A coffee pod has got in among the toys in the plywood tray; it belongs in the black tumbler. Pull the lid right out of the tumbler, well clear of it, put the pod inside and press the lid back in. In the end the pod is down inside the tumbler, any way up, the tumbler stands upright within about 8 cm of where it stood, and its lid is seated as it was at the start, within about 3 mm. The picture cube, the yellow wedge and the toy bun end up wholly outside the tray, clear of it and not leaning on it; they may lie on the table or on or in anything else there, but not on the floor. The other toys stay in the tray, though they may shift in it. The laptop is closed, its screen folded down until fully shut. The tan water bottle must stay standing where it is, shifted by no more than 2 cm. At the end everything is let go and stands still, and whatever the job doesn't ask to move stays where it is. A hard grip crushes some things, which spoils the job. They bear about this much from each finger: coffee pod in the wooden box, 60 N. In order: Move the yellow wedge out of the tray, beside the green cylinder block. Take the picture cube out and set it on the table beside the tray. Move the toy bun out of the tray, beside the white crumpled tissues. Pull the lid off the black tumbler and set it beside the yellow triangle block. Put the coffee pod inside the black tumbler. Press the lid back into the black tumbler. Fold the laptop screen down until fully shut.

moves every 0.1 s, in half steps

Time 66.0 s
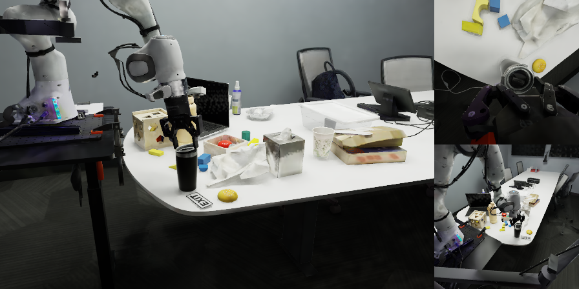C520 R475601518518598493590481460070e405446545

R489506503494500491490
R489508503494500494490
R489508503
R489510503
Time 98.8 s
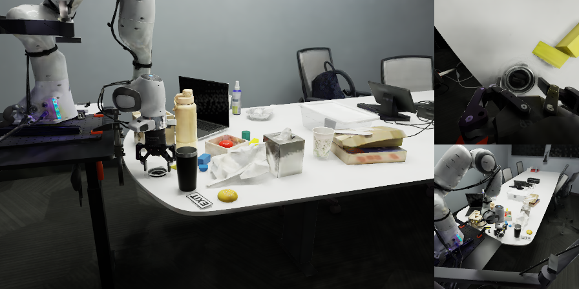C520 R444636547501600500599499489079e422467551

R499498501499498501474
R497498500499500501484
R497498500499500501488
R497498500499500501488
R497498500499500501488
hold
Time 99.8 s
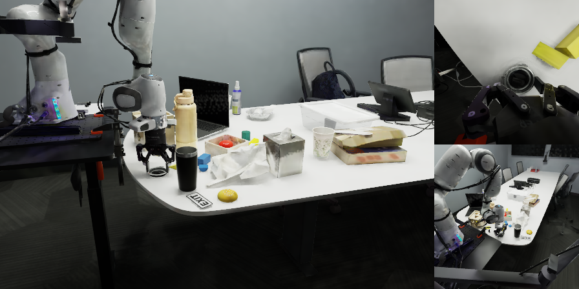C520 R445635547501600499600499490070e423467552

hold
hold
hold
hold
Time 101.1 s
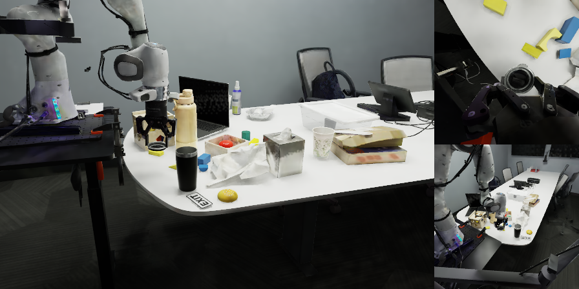C520 R446606546496600500599504486070e403441556

R525350431503520511490
R541386399505530517490
R555436379505534520490
R569476368505532520490
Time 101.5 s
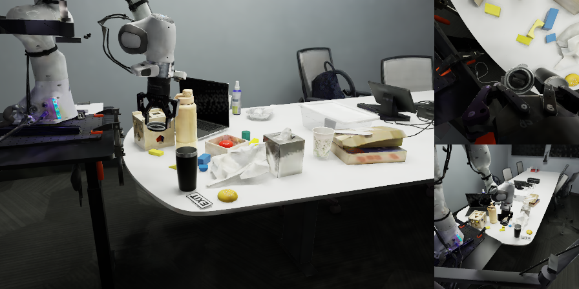C520 R449587534488599504595513473070e389432556

R566504382504526518490
R563522399503522517490
R555532424501514513490
R546532444501510510490
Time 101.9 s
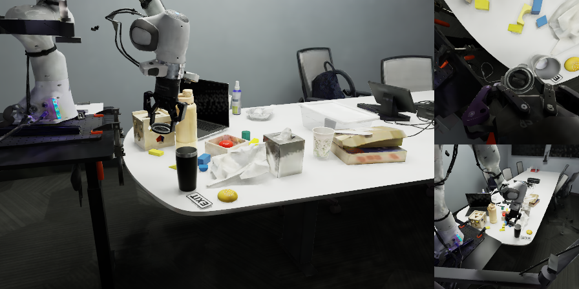C520 R455585521481598507591521463070e394435552

R534530461500506506490
R526524472
R520520478
R517518480
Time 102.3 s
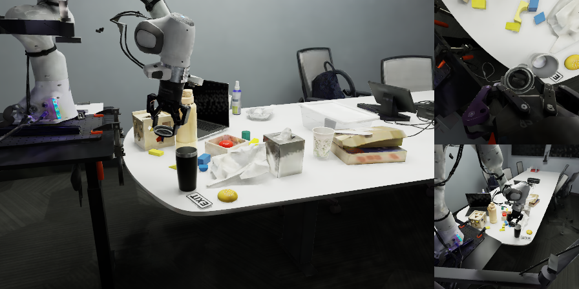C520 R457587520479598508590522462070e397438551

R517516480
R517516480
R513516482
R510512487
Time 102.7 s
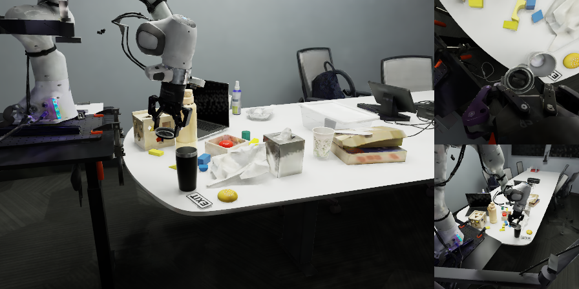C520 R458588518479598508589522461070e398439550

R506508494
R503502500
hold
R499496504
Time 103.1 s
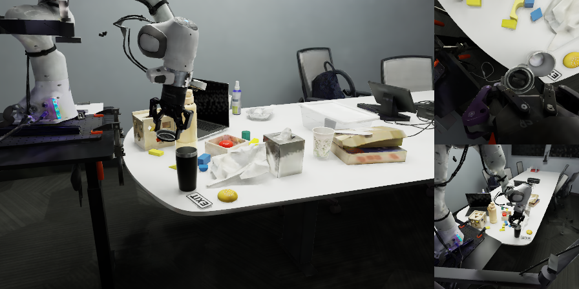C520 R459589517479597508589522461070e399440550

R497496503
R499496501
R497496500
R497496500
R497496500
R499496501
R499496501
R527502505
R555508505
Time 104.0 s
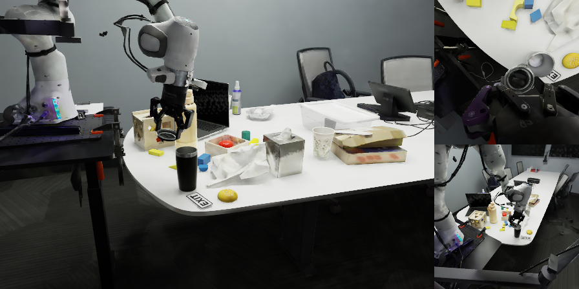C520 R460589517479598508589522461070e399440549

R578514505
R583532505
R579548504
R557550501
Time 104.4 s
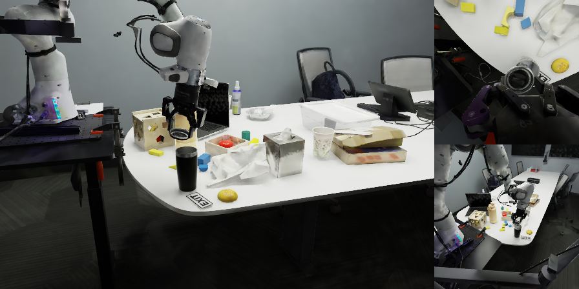C520 R470590518480598508590521463070e404444549

R535552499
R521550499
R514546500
R513544499
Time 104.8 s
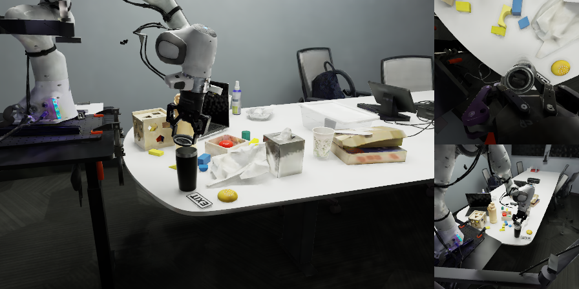C520 R472594518479597508590523463070e408448548

R514540500
R516538499
R516536499
R517534497
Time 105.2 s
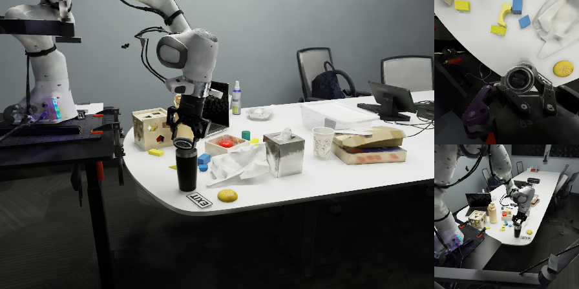C520 R472597519478597508590524463070e409449547

R518530496497504494490
R518528496496504490490
R517526497494502489490
R511526500495502486490
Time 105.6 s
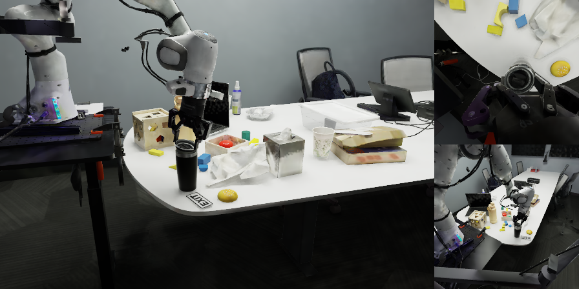C520 R474599518481598507590521462070e410450547

R503526503495502486490
R499526504493502484490
R496522504493502484490
R496518504493502484490
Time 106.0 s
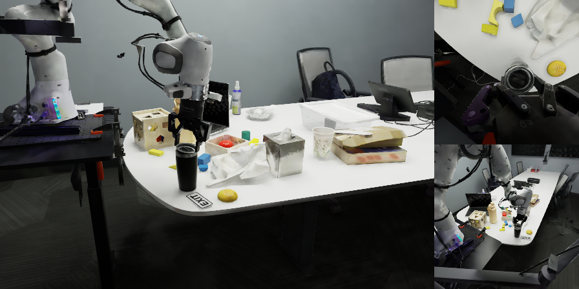C520 R474601518487599505591514461070e410450547

R496512504493502484490
R496510504493502484490
R496512504493502484490
R496514504493502484490
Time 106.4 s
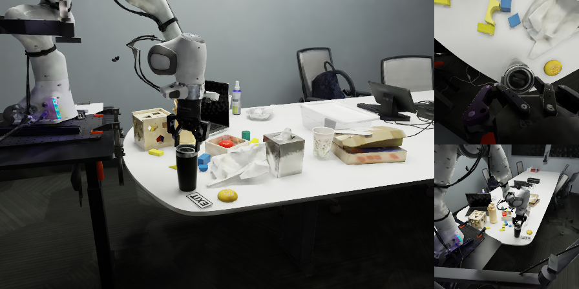C520 R475602518493600502592507461070e409449548

R496516504495502486490
R494520506495502486490
R493520504496500487490
R493520504496500490490
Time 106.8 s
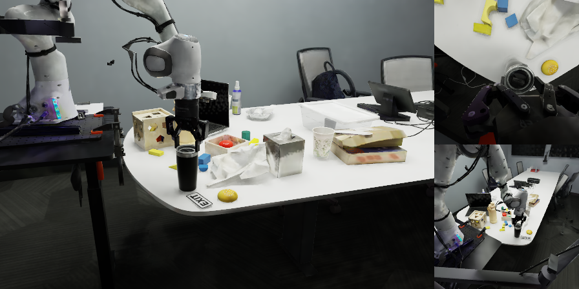C520 R475602518498600500592502460070e408448548

R494518503497500494490
R496514504
R494514503
R494514503
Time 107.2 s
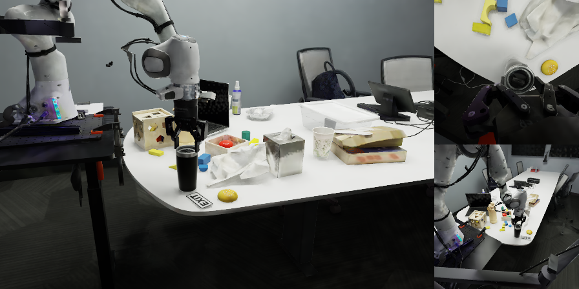C520 R475603518499600499592500460070e408448548

R494512503
R497512503
R497512503
R497512503
R497512503
R497512503
R497512503
R497512503
R497512503
R497512503
R497512503
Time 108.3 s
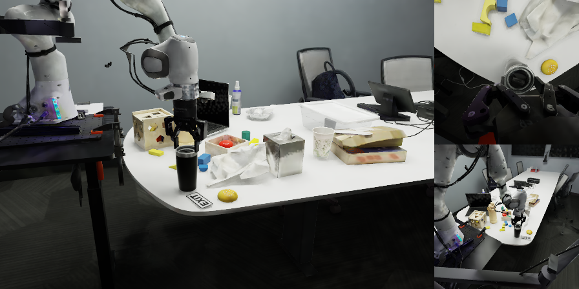C520 R474603518500600499592500460070e408448548

R499504501500498500516
R501496501500498500516
R501456501500498500516
R501414501500500500507
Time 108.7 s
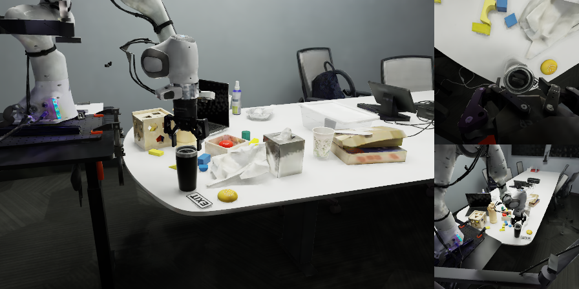C520 R475601518500600499592499460086e407447549

R501374538500492500460
R495348575500486503460
R489346620500480503460
R484356647499476504460
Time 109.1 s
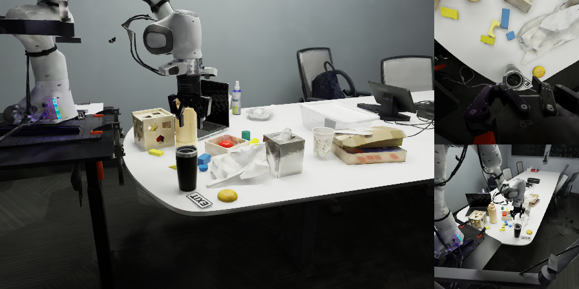C520 R478583528502600501594499466058e397437555

R480370662497474503460
R478382664496474504460
R478398664496474504460
R481410664494474503467
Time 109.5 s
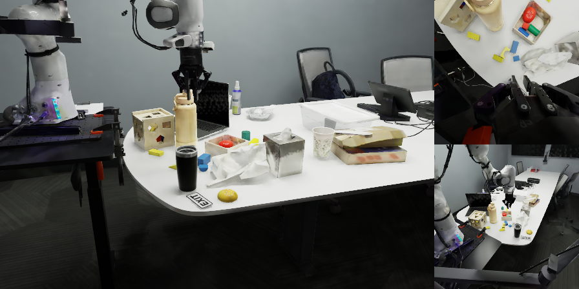C520 R478568552501600502598499479024e386429563

R487432667494474503476
R490450670494474503486
R492470672494476503495
R497484674494476503500
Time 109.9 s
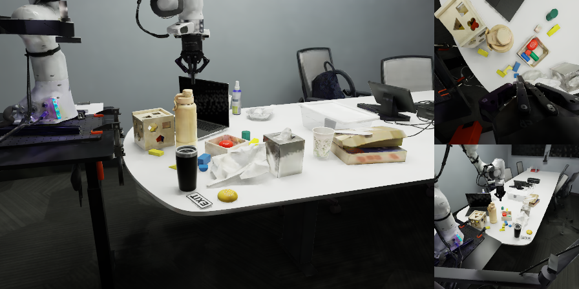C520 R477559584501600502600499496000e380427570

R502492674493476501500
R511496674493476501500
R519500677494476503500
R523504678494478503500
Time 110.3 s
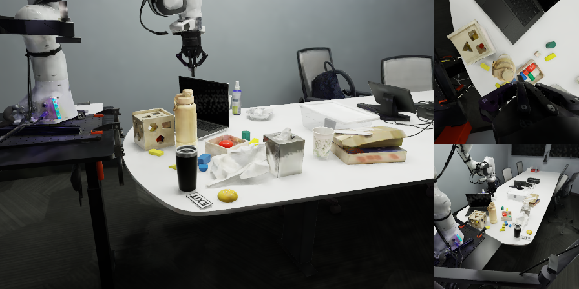C520 R475558613502600502599498510000e381428575

R529508681494478503500
R530510683494478503500
R530514686494478503500
R532518687494478503500
